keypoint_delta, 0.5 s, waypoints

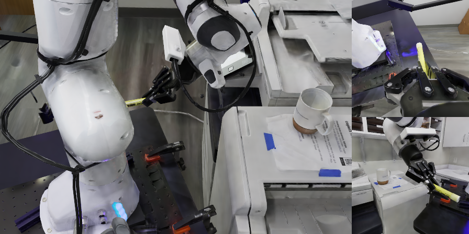R -75 692 687, -75 65 -14, -8 13 99, 16. Camera 839, 0 74 67, 100 0 0

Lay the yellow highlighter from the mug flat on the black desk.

R364582488496480481488472447
